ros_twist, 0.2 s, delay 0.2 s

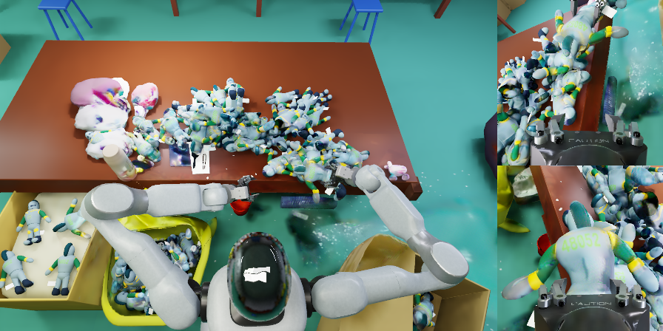R 536 -348 523, 51 32 -80, 84 -37 39, 66. L 467 -37 562, 46 -56 -69, -87 -13 -48, 64. Camera -81 33 1673, 51 -3 -86, -4 -100 1

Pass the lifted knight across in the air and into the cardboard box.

right_twist: {linear: {x: -0.247, y: -0.617, z: -0.053}, angular: {x: -0.10, y: -0.03, z: -0.93}}
right_gripper: {position: 0.025}
left_twist: {linear: {x: 0.000, y: 0.000, z: 0.000}, angular: {x: 0.00, y: 0.00, z: 0.00}}
left_gripper: {position: 0.065}
